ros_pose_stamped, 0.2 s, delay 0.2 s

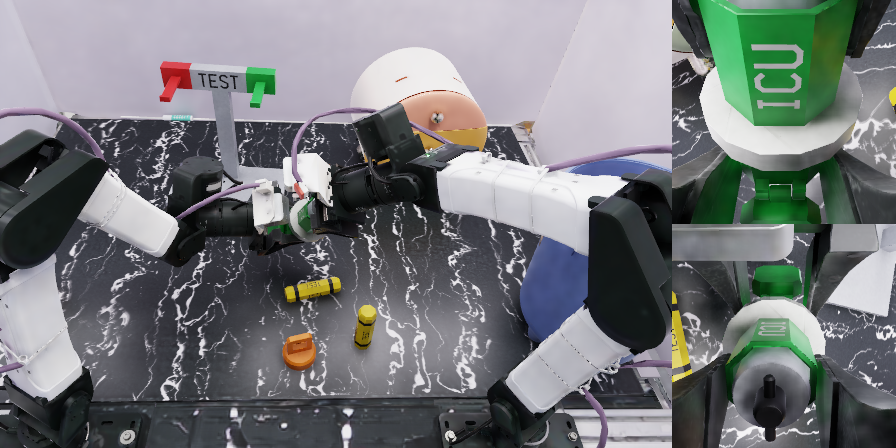R 293 -22 158, 25 76 -60, 87 10 49, 47. L 324 5 97, 21 -96 -19, -88 -10 -47, 46. Camera -254 -10 708, 69 -6 -72, -2 -100 6
right_pose: {position: {x: 0.2931, y: -0.0224, z: 0.1578}, orientation: {x: -0.517, y: -0.728, z: -0.430, w: 0.132}}
right_gripper: {position: 0.0469}
left_pose: {position: {x: 0.3237, y: 0.0048, z: 0.0968}, orientation: {x: 0.462, y: -0.619, z: 0.578, w: 0.262}}
left_gripper: {position: 0.0460}

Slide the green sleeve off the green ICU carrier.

right_pose: {position: {x: 0.2846, y: -0.0278, z: 0.1743}, orientation: {x: -0.517, y: -0.728, z: -0.430, w: 0.131}}
right_gripper: {position: 0.0016}
left_pose: {position: {x: 0.3254, y: 0.0064, z: 0.0969}, orientation: {x: 0.464, y: -0.617, z: 0.579, w: 0.260}}
left_gripper: {position: 0.0353}
